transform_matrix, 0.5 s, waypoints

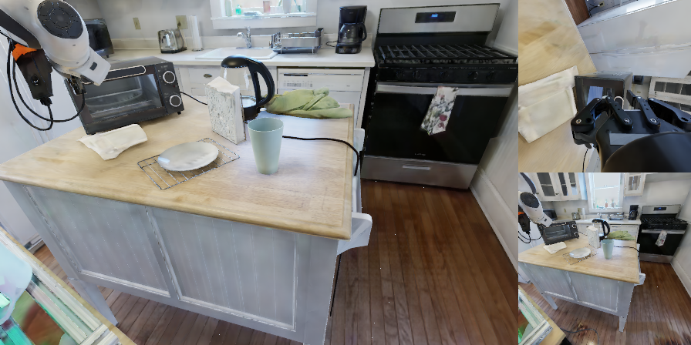R 429 352 211, 31 83 -47, 17 44 88, 40. Camera 25 -564 383, 70 47 -53, 53 -85 -5
matrix: -0.934 0.172 0.313 0.429 0.357 0.436 0.826 0.352 0.005 0.883 -0.469 0.211; gripper: 0.040

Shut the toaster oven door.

matrix: -0.934 0.170 0.313 0.432 0.356 0.437 0.826 0.354 0.004 0.883 -0.469 0.211
